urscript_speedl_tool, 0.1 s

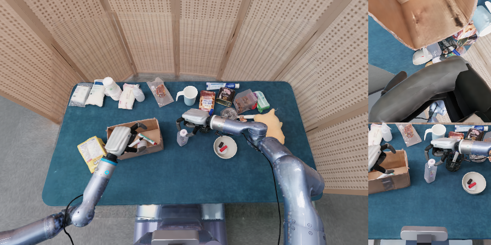R 8 699 223, -51 62 -59, -78 -4 63, 31, tips -12 98 115, -31 126 143, -34 76 91, -46 74 79, -60 76 58. L -156 635 178, 79 59 18, 6 -37 93, 67, tips 5 84 128, 19 146 140, 25 79 87, 42 76 78, 55 78 64. Camera 866, 1 93 36, 100 -1 0

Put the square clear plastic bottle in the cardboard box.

speedl(in_tool([0.039, -0.027, -0.070, -0.57, 0.11, -0.45]), a=5) # right
rq_move(255) # right
set_thumb([0.000, 0.000, 0.000]) # right
set_index([0.000, 0.000, 0.000]) # right
set_middle([0.000, 0.000, 0.000]) # right
set_ring([0.000, 0.000, 0.000]) # right
set_little([0.000, 0.000, 0.000]) # right
speedl(in_tool([-0.022, 0.005, 0.022, -0.04, 0.01, 0.10]), a=5) # left
rq_move(73) # left
set_thumb([0.000, 0.000, 0.000]) # left
set_index([0.000, 0.000, 0.000]) # left
set_middle([0.000, 0.000, 0.000]) # left
set_ring([0.000, 0.000, 0.000]) # left
set_little([0.000, 0.000, 0.000]) # left
